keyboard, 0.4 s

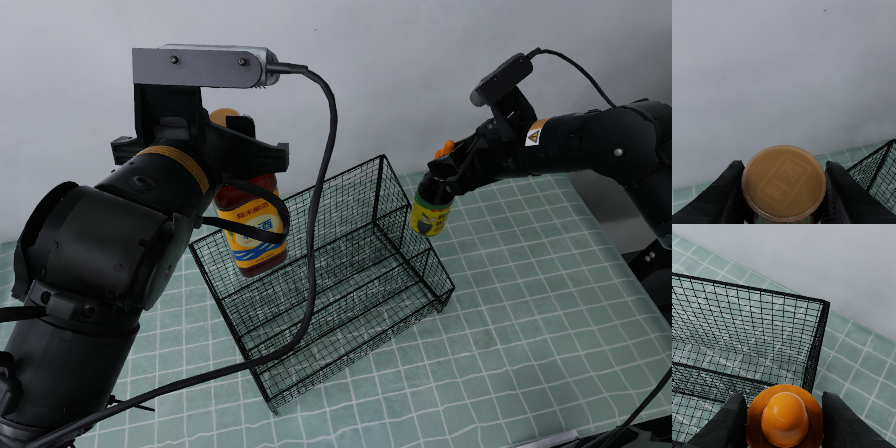R 144 423 389, -50 70 51, 72 0 70, 31. L -108 300 318, 6 46 89, 100 0 -6, 32. Camera 790, 0 83 56, 100 0 0

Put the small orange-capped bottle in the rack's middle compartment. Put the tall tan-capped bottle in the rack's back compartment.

R> a11 r1 w2 q1 x31 L> d12 f10 w18 q1 x32
